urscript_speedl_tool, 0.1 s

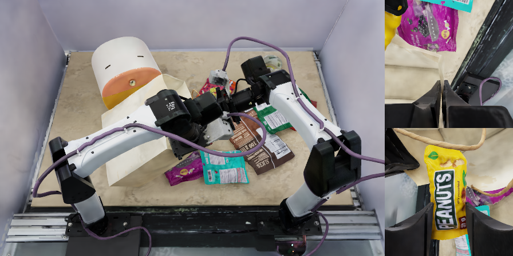R 50 726 411, -91 36 -22, -3 47 88, 42. L -29 731 327, 18 97 13, 33 6 -94, 2. Camera 972, 0 87 48, 100 0 0

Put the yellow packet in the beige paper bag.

speedl(in_tool([0.026, -0.007, 0.048, -0.02, 0.02, 0.00]), a=5) # right
rq_move(149) # right
speedl(in_tool([0.000, 0.000, 0.000, 0.00, 0.00, 0.00]), a=5) # left
rq_move(255) # left
